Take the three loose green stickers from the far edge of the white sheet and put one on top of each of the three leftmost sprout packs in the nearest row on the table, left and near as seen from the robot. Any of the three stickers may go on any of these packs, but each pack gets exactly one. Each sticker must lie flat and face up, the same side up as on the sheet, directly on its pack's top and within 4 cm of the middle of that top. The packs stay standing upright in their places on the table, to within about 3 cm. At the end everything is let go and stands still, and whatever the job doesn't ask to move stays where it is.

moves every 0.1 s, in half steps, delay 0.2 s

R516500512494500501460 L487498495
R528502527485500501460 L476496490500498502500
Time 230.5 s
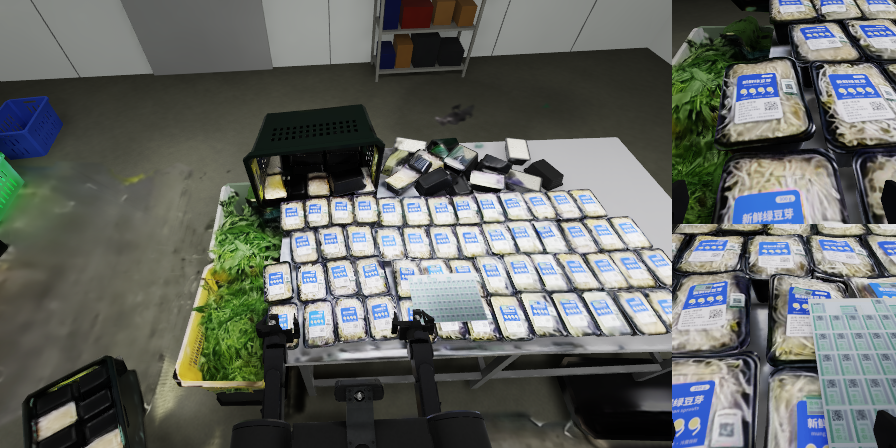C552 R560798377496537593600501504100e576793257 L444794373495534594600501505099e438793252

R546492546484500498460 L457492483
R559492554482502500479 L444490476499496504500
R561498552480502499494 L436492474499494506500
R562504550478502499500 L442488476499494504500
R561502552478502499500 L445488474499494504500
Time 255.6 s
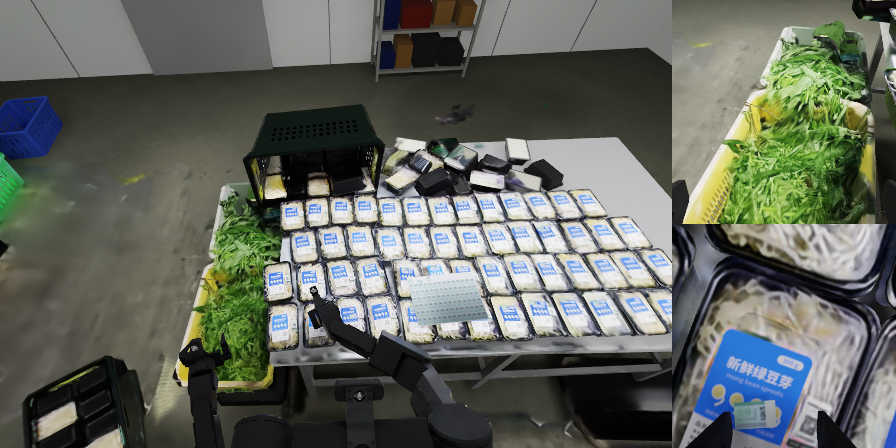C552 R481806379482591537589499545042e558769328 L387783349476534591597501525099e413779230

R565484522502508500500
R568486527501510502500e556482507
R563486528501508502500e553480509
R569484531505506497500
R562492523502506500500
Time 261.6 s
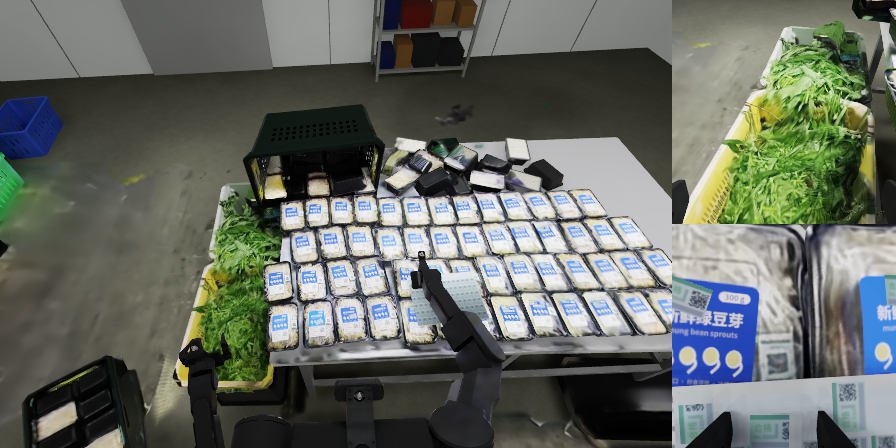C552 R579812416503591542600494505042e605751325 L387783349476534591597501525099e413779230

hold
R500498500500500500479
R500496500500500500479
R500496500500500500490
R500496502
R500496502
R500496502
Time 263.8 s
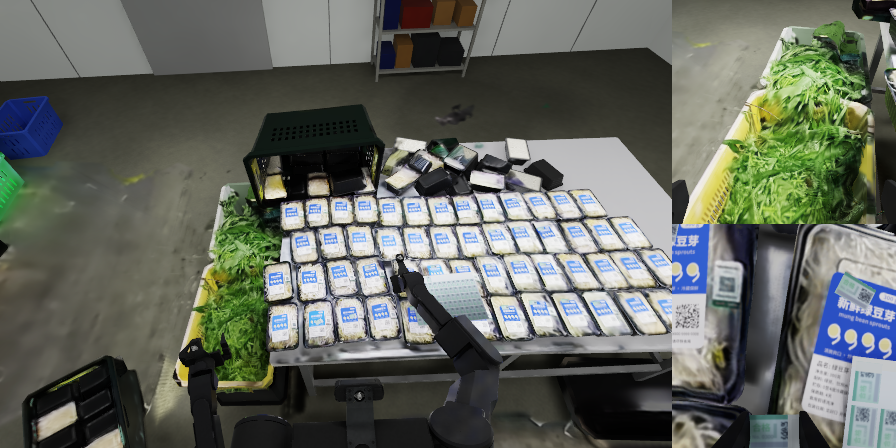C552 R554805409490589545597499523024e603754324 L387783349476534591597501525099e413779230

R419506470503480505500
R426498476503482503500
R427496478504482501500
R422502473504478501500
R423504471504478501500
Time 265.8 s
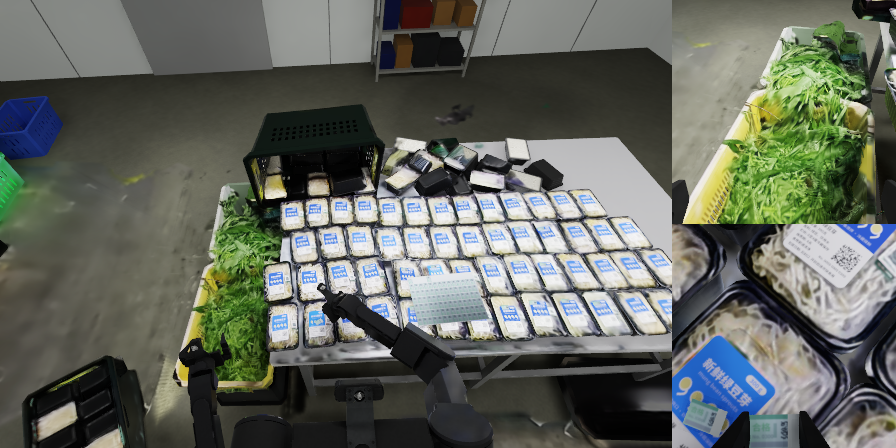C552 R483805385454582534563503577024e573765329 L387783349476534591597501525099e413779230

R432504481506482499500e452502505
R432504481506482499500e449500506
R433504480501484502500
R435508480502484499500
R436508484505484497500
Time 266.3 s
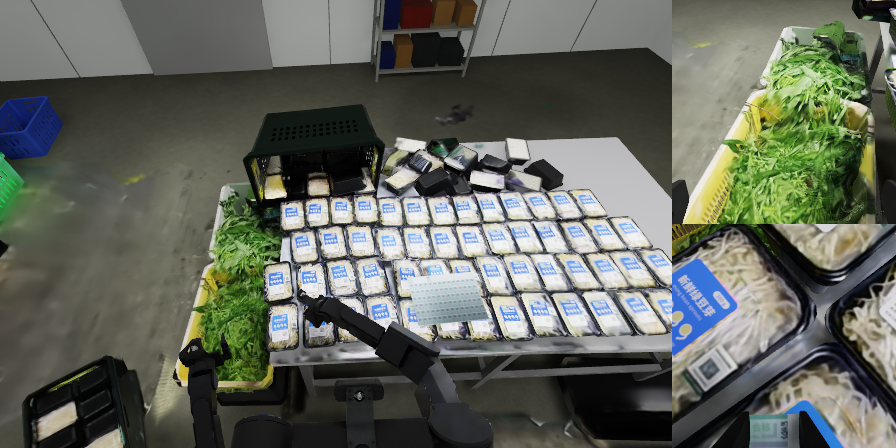C552 R465805379446579529550502587024e561765331 L387783349476534591597501525099e413779230

R434504484504482499500
R463506493504490499500
R474510498503496497500
R473512493503496495500
R467510492503496497500
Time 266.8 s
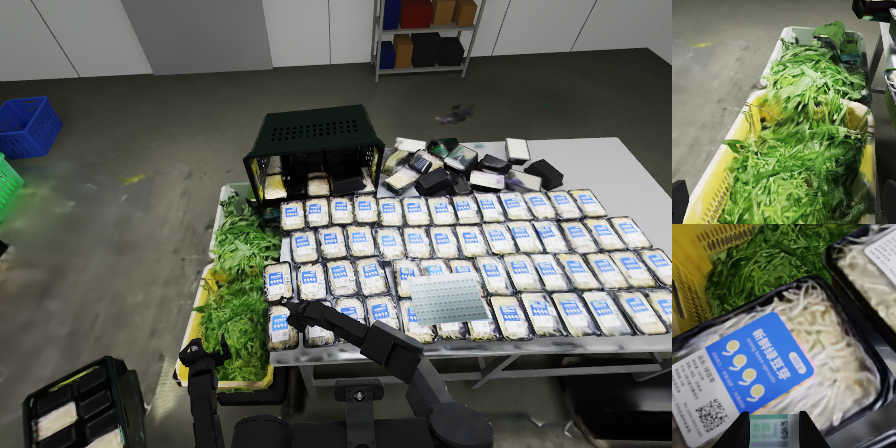C552 R450805374441577523539502592024e550763333 L387783349476534591597501525099e413779230

R469502490504494499500
R486512499503498497500
R497520505503500495500
R497522503e489486510
R496520499e491486510
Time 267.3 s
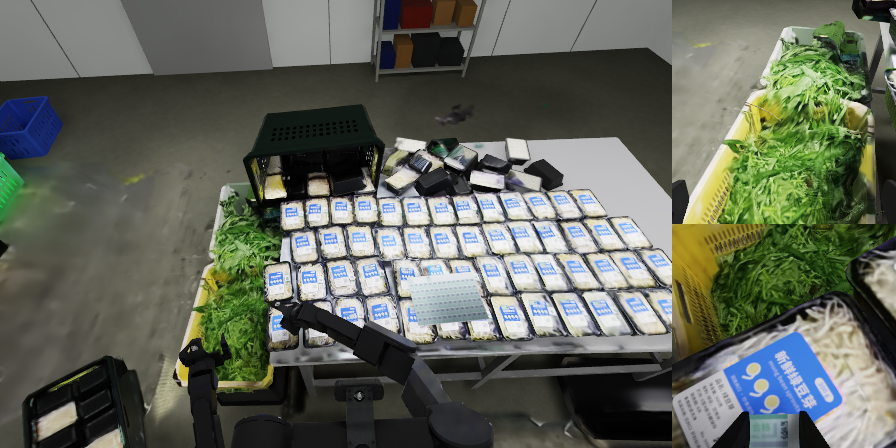C552 R444807372440577522537502593024e545762333 L387783349476534591597501525099e413779230

R498514501
R499514504
R500516502
R502516500
R502512500
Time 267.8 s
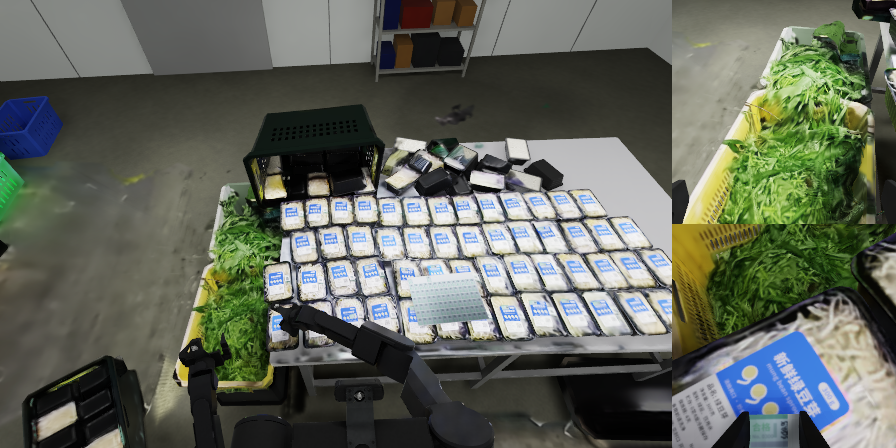C552 R443810373441578523537501593024e543761334 L387783349476534591597501525099e413779230

R500508498
R500506498
R499504498
R499504498
R499506498
hold
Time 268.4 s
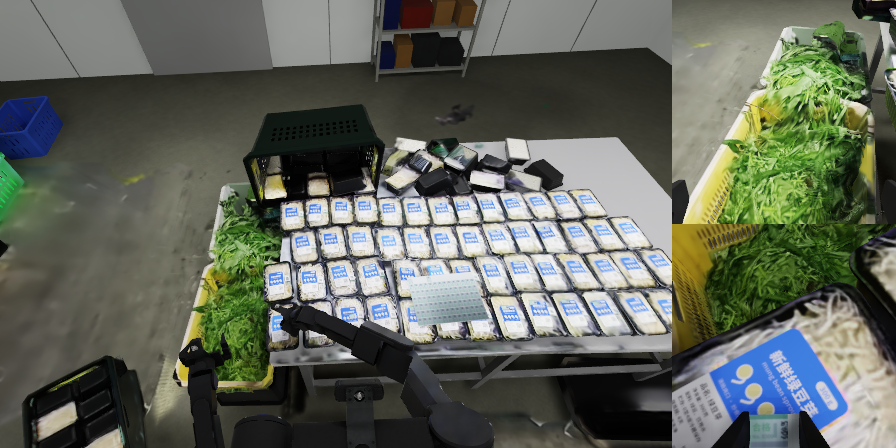C552 R443811373441578523538501593024e543761334 L387783349476534591597501525099e413779230

hold
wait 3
R502502500
R500504502
R502504500500500500519
R502504500500500500519
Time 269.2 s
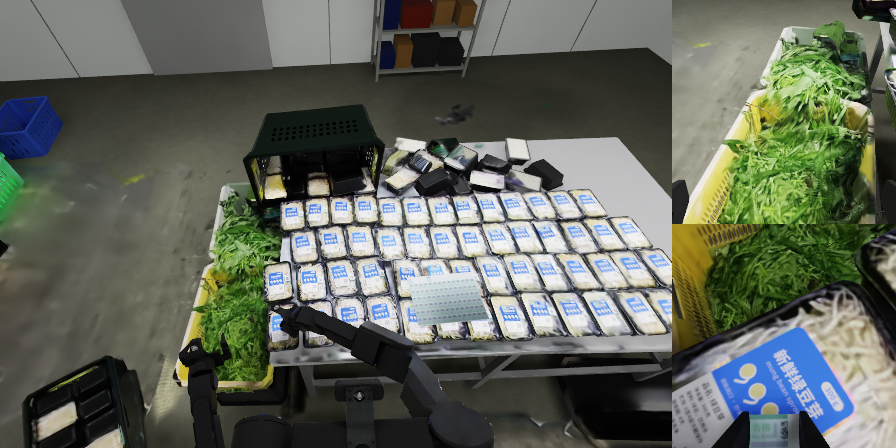C552 R443812372442578523537500593024e543760334 L387783349476534591597501525099e413779230

R500500500500500500511
hold
R502484500
R502466500e511484515
R504440499501500502540e522482518
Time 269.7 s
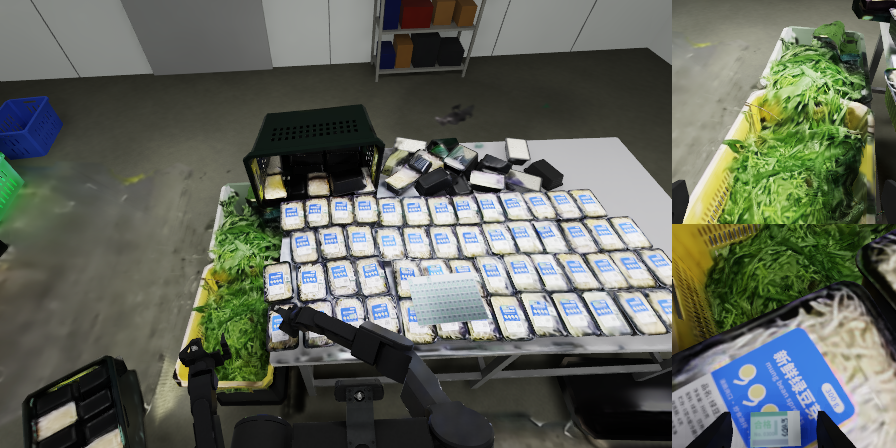C552 R443813372442578523537500593042e543760334 L387783349476534591597501525099e413779230

R512426501504498501540
R522430495501498504540
R528432488499500506524
R530436495501502506512
R526442494501500506500
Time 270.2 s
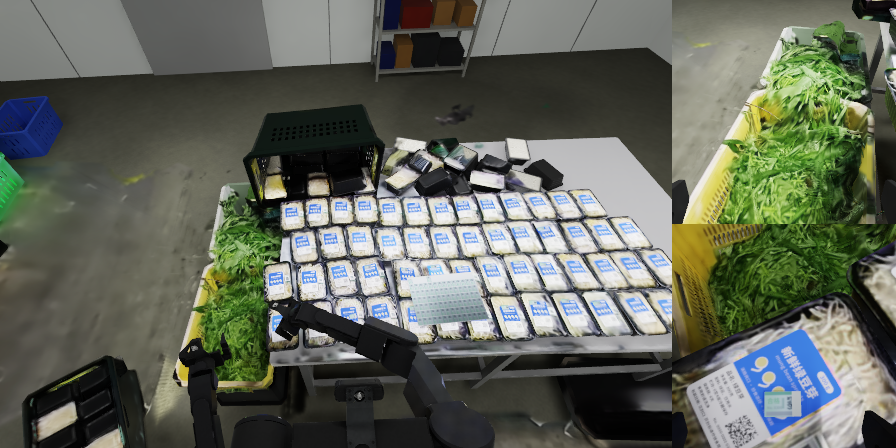C552 R445801370444579523536499593092e547758336 L387783349476534591597501525099e413779230

R513462497
R506476501
R503488505
R505490505
R505490505
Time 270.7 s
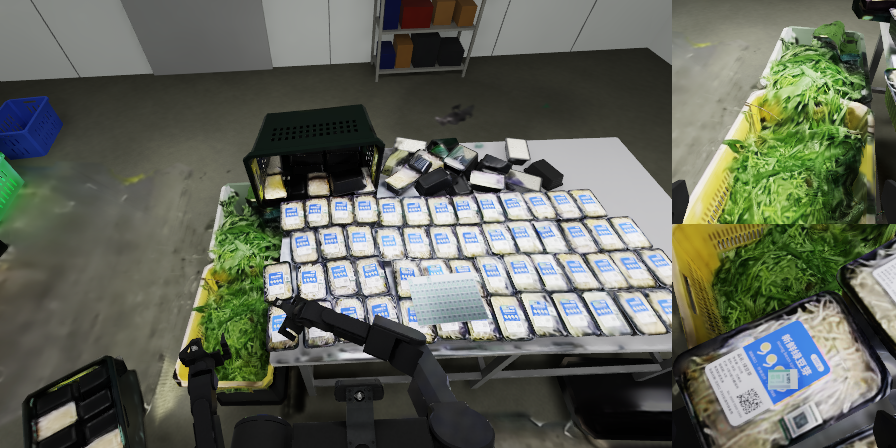C552 R449794369443579523535499594099e552758337 L387783349476534591597501525099e413779230

R505490505
R505494505
R503496503
hold
hold
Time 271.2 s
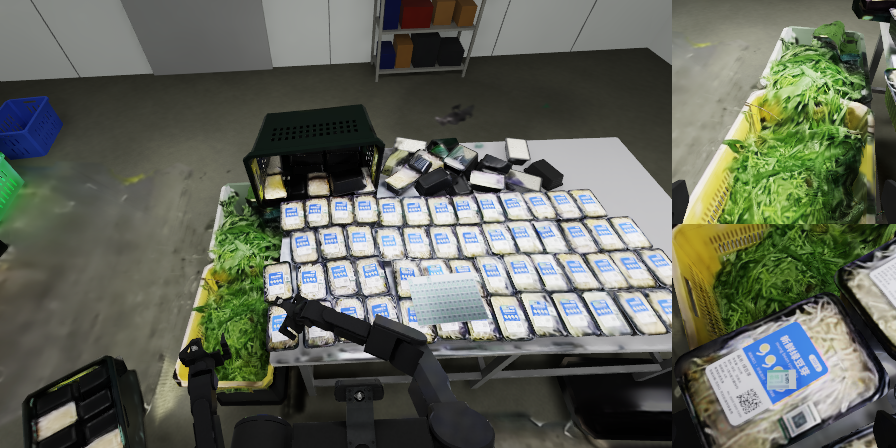C552 R449793369442578523536500593099e553758337 L387783349476534591597501525099e413779230

hold
hold
hold
hold
hold
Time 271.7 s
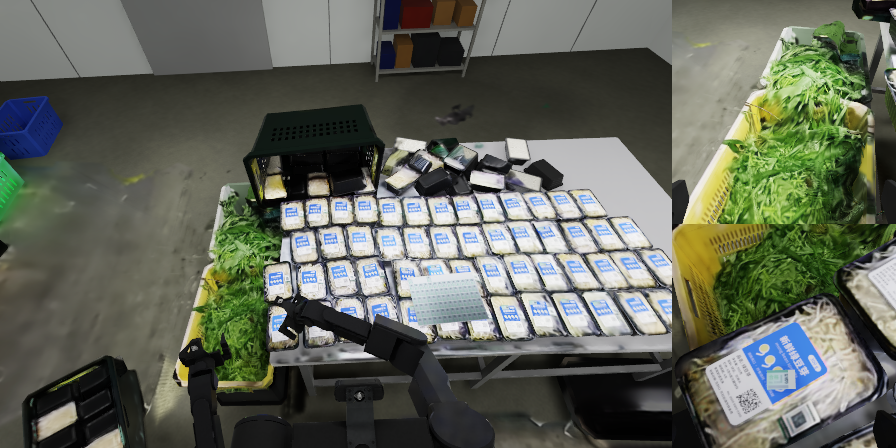C552 R449793369442578523536500593099e553758337 L387783349476534591597501525099e413779230

hold
hold
hold
hold
hold
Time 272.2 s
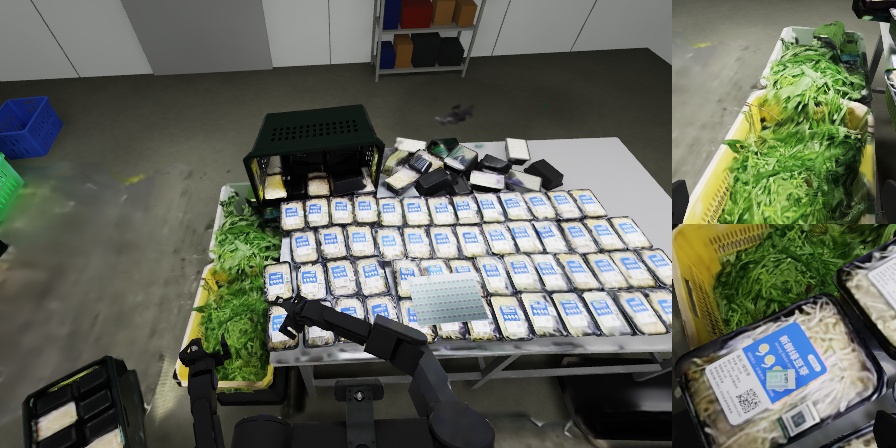C552 R450793369442578523536500593099e553758337 L387783349476534591597501525099e413779230

hold
hold
hold
hold
hold
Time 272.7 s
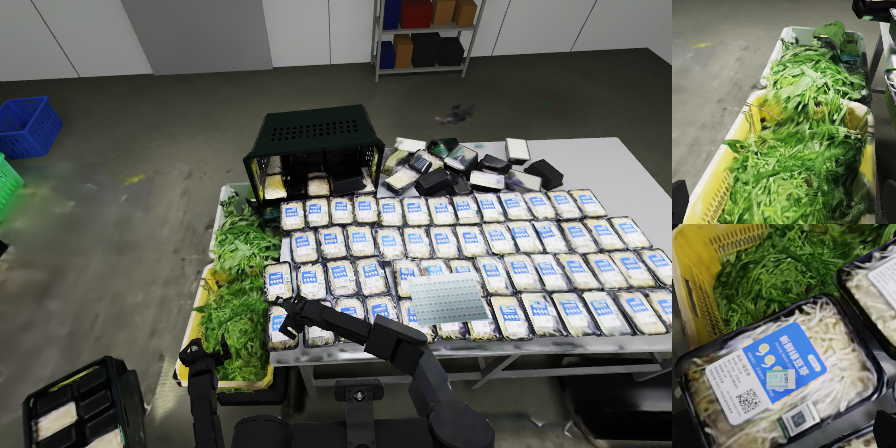C552 R450793369442578523536500593099e553758337 L387783349476534591597501525099e413779230

done
